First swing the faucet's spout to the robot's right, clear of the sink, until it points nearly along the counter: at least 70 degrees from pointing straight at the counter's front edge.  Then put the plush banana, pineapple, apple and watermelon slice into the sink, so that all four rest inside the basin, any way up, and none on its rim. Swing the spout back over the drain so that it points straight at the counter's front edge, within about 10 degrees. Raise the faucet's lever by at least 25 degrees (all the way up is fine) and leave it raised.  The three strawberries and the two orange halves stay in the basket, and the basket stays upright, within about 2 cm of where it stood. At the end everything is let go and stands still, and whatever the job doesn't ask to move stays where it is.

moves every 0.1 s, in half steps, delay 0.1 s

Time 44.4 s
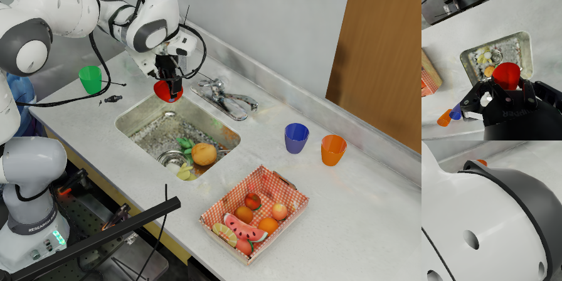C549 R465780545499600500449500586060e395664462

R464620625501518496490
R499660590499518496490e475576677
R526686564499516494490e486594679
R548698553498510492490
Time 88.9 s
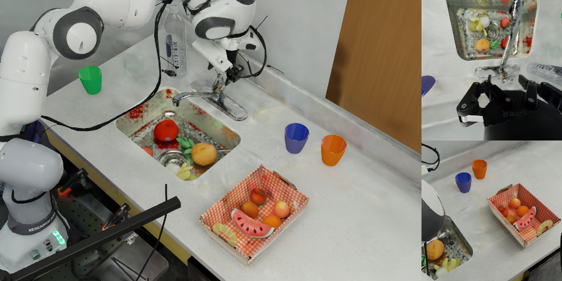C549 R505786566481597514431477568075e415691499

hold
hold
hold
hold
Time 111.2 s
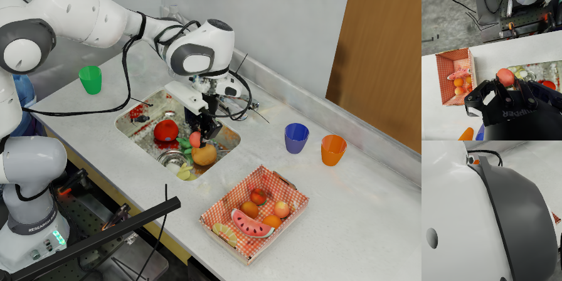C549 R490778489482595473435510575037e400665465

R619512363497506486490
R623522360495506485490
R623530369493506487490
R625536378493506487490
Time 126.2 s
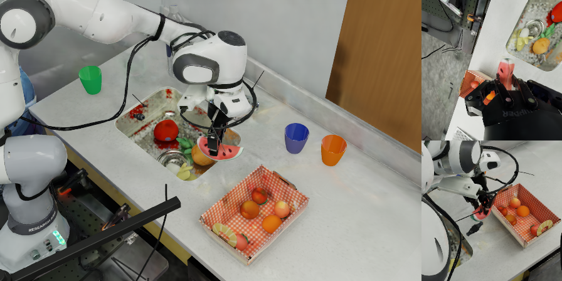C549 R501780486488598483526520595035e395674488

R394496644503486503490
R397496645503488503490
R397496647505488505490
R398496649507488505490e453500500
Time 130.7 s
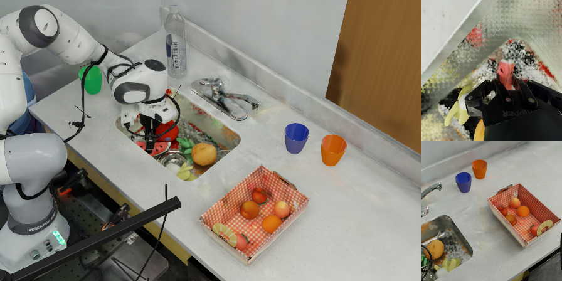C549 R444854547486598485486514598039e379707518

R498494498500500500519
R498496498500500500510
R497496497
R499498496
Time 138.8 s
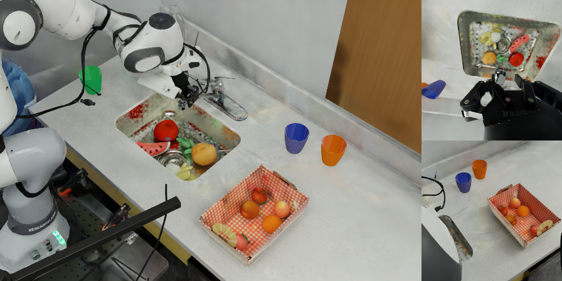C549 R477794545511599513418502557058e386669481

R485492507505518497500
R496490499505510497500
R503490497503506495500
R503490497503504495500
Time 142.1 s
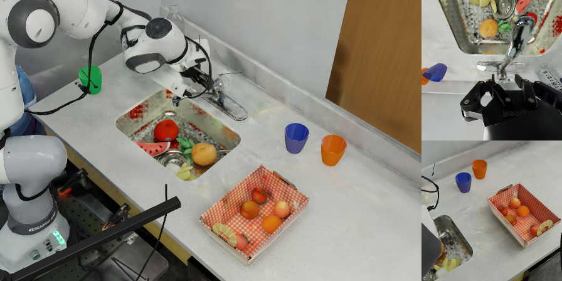C549 R493790562532589532425502567058e392674488

R509516502
R507512503
R505506503
hold
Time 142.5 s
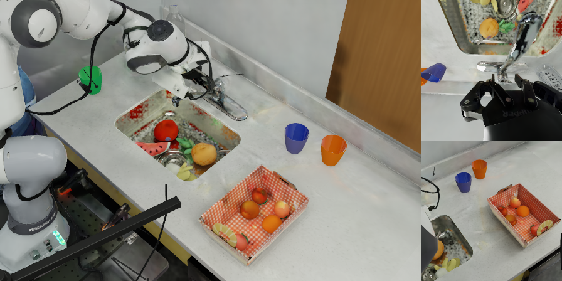C549 R494792562532589532425503566058e393675490

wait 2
R498498498
R498498498
R497498497
R497498497
R498498498
R496498499
R496498499
R496498499500500502460
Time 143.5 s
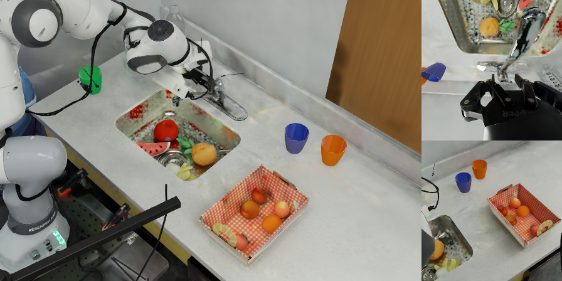C549 R494793563532589532425503566058e393676491

R496498499500500502460
R496498499500500502460
R496498499500500502460
R495498497500500502466
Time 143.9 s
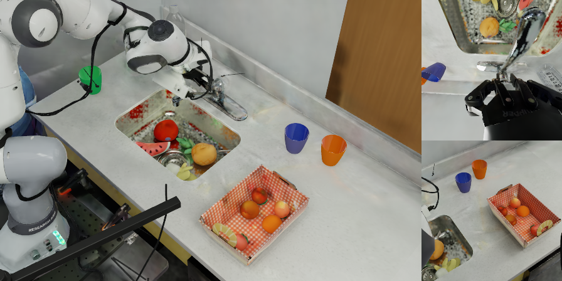C549 R494793563532589532425503566034e393676491

R497498497500500502467
R497498497500500502467
R497498497
R497498497
R497498497
R497498497
R497498497
R497498497
R497498497
R497498497
R502496500499500506490
R507492503497500513490
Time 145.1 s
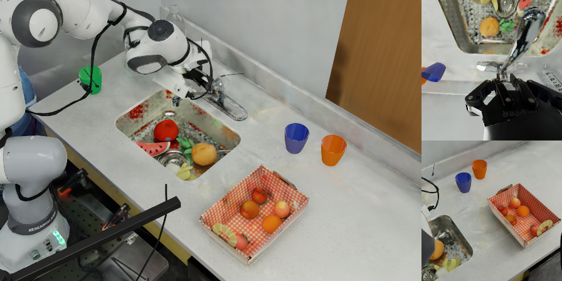C549 R494793563532589532425503566033e393676491

R513488505493500522490
R522484507490502529490
R527482510486502532490
R531480510485504534490
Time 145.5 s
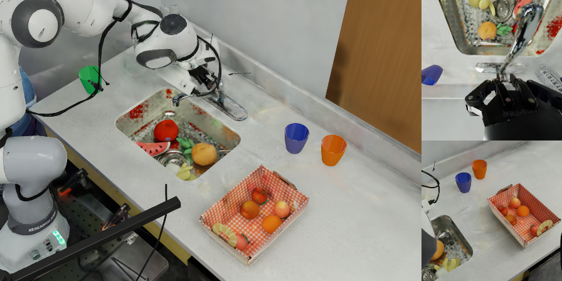C549 R495791563521593530424496564033e394676491

R533480511485504534490
R536480513483504532490
R537482512483504532490
R540482514483504532490
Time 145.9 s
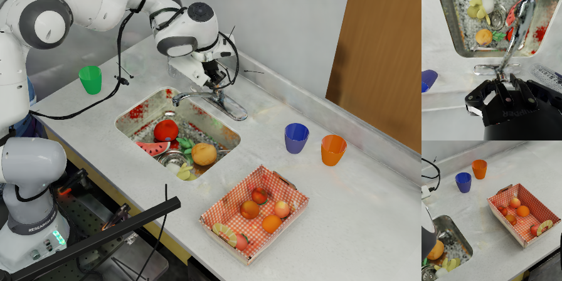C549 R498789564504597526425486564033e400680494

R542484513481504533490
R544486515481504533490
R540488514481504527490
R537490512484504520490
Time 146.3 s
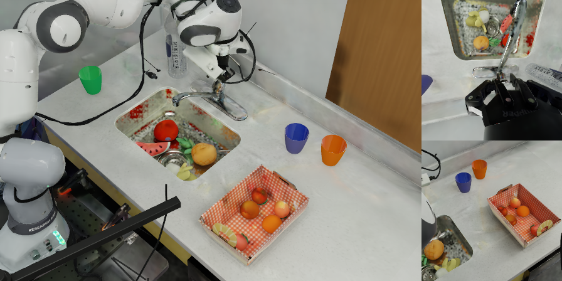C549 R501787565486597520428476565033e408687498

R531494510488502509490
R526496509488502503490
R522496507491502498490
R522496505491502498490
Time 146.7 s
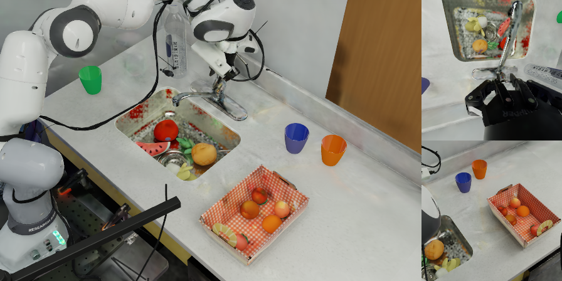C549 R503787566479596517430473566033e414691500

R522498505493502495490
R522498505493502495490
R520498506493502495490
R520498506495502495490
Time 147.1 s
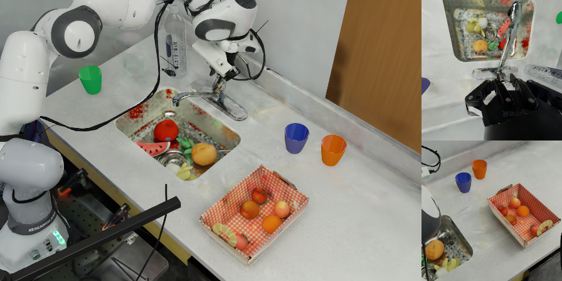C549 R503787566478596516430473566033e414692500

R518498506497502495490
R518498506
R518498506
R516498507
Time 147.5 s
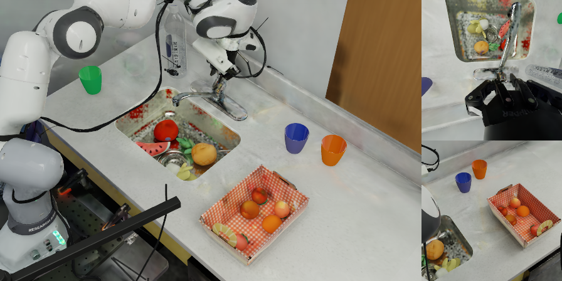C549 R503786566478597513430475567033e415693501

R516500507
R516500507
R516500507
R516500507
R516500507
R516500507
R513498505503504495540
R511498504503504495540
R507498503503504495540
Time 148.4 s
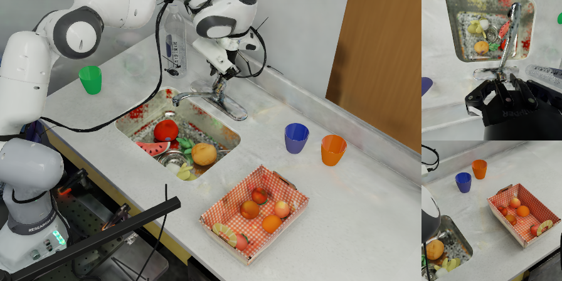C549 R504786566479597513430476567038e415693501

R490510500502502500540
R472514492500500502536
R462512486501500504527
R449492474500500500517
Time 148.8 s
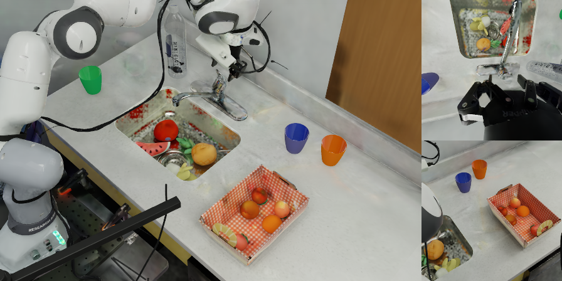C549 R507782566482597514430477568071e416693500

R435476465500500498508
R414460462500500490500
R396450463502500483500
R378450467503500477500
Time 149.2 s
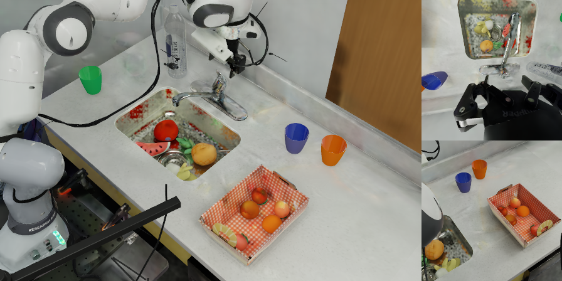C549 R506774562488599511429484569088e410686496

R364454470505500474500
R363468471505500476500
R365482472506498480500
R382506475506496490500
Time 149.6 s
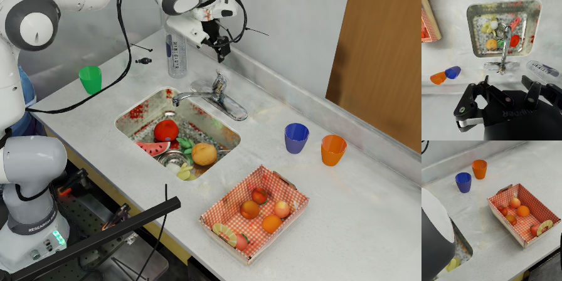C549 R497758560509599509429500571088e396673484

R395524480508494498500
R415542486508494507500
R431550493508492508500
R440552499506492511500
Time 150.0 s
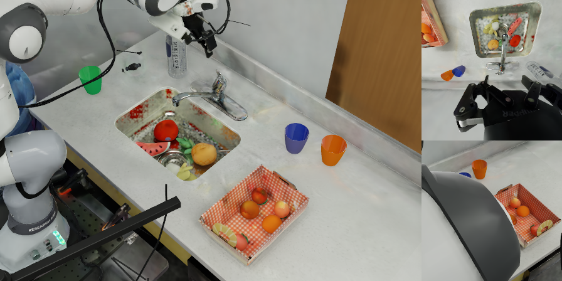C549 R490753557517598510430505572088e393665470

R445552502504492509500
R447550503504492507500
R450550505502492508500
R455548500502494508500
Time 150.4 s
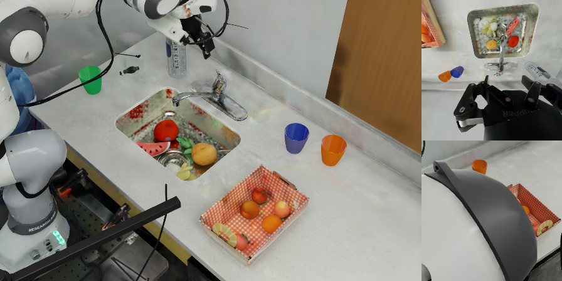C549 R488754557516598512429503571088e393664467

R466540495499496506500
R480528492
R490514492
R499504494
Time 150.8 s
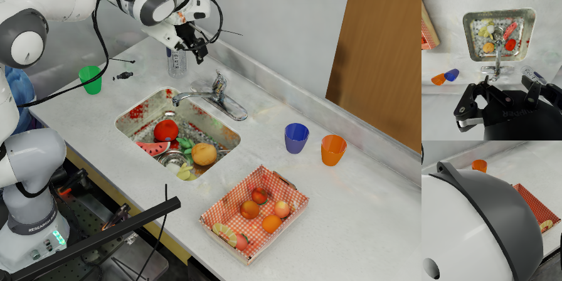C549 R483759557513598512428501569088e393664466

R503498497
R504496501
R502496502
hold
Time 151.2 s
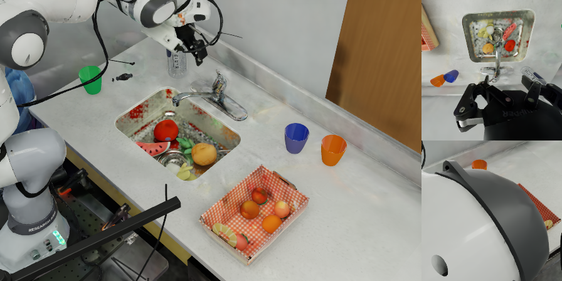C549 R483760556512598513428500569088e394664465

hold
hold
R504498501
R504498501
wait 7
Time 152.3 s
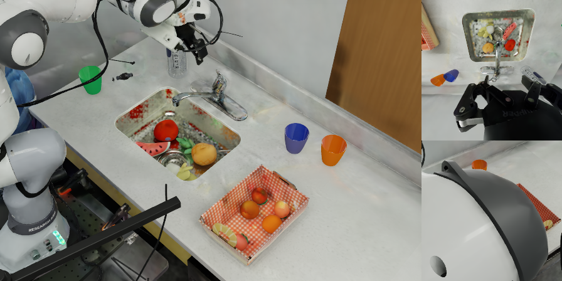C549 R483759557512598513428500569088e394664465

hold
hold
hold
hold
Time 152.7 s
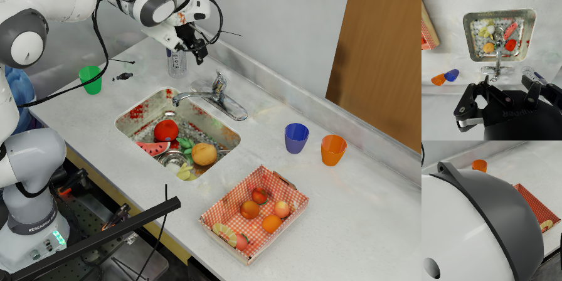C549 R483759557513598512428501569088e393664466

hold
hold
hold
R496500501
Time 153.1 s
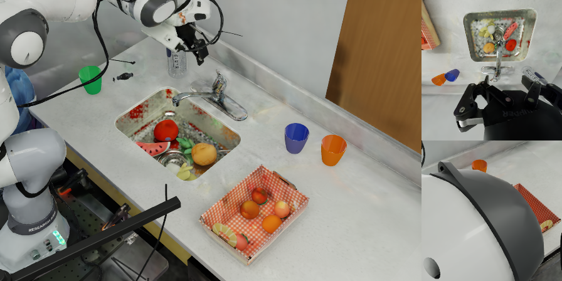C549 R484759556513598512428501569088e393664466

done
